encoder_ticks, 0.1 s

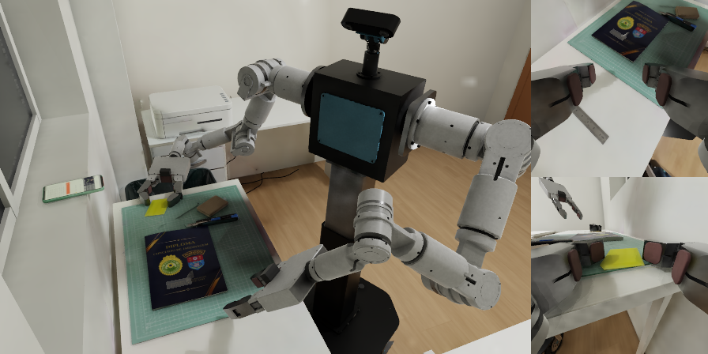R joints 93 -64 136 43 -79 93 -116, 433 -580 21, 78 63 -6, 62 -78 -3, 51. L joints -137 -83 128 -94 -61 88 27, 582 28 118, 9 -67 -74, -99 -11 -2, 102. Torso joints 270. Base. Head 0 46. Camera 1054 517 957, -62 -54 -56, -66 75 0
3110,1317,3591,2535,1149,3111,732,51,488,1102,3504,982,1353,3051,2354,102,270,0,0,2048,2048,2567

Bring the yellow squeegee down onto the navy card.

3105,1316,3591,2555,1149,3109,746,40,488,1102,3504,982,1353,3051,2354,102,270,0,0,2048,2048,2565
